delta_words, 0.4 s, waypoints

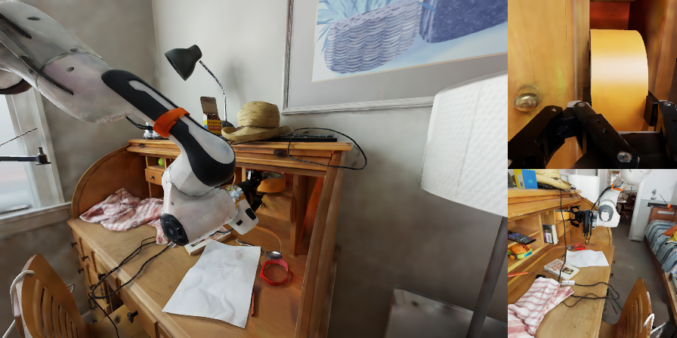R 37 163 555, 53 0 85, 0 -100 0, 49. Camera 435, 0 19 98, 100 -1 0

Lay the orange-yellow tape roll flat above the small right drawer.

R left 2 up 1 tipaway 0 open 15
